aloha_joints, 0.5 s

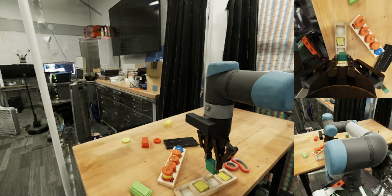R joints -199 -124 138 -104 -90 -90, 275 48 81, 0 -1 -100, 95 -33 1, 30. Camera 105 467 393, 73 -64 -24, -66 -75 -3
[-3.468, -2.163, 2.400, -1.815, -1.572, -1.564, 0.35]

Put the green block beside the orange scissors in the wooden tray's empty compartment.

[-3.458, -2.171, 2.418, -1.819, -1.572, -1.573, 0.00]
